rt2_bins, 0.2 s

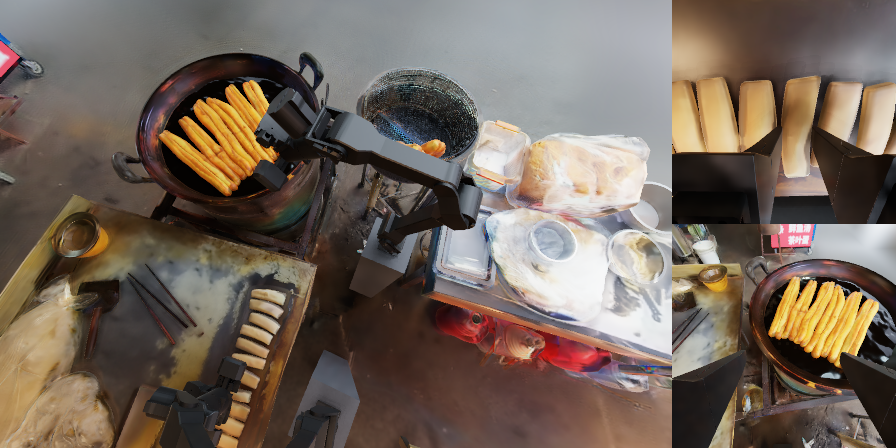R 353 -249 334, 77 -1 -63, -1 -100 0, 86. L 250 304 27, -2 0 -100, 12 -99 0, 25. Camera 63 31 875, 14 -31 -94, -92 -40 0

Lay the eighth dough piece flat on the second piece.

0 128 128 128 128 128 128 0 128 128 137 128 128 128 183
